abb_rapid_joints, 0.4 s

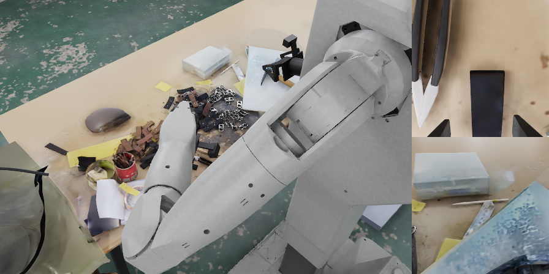R joints 30 -3 -4 125 -5 -26 -1, 448 -256 139, 93 -2 -37, -3 -100 -2, 89. L joints 21 50 -56 -107 -47 -9 78, 409 192 4, 0 0 -100, -53 85 0, 39. Camera -212 689 1049, 48 -45 -76, -68 -73 0
T_ROB_R: MoveAbsJ [30.4,-2.8,-3.8,124.7,-5.4,-26.2,-0.6], vmax, fine, tool0;
T_ROB_R: g_MoveTo 88.9;
T_ROB_L: MoveAbsJ [21.3,49.5,-56.3,-107.0,-47.1,-9.3,78.3], vmax, fine, tool0;
T_ROB_L: g_MoveTo 39.3;

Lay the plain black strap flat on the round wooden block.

T_ROB_L: MoveAbsJ [21.1,49.4,-56.5,-106.5,-47.4,-9.9,77.9], vmax, fine, tool0;
T_ROB_L: g_MoveTo 38.9;
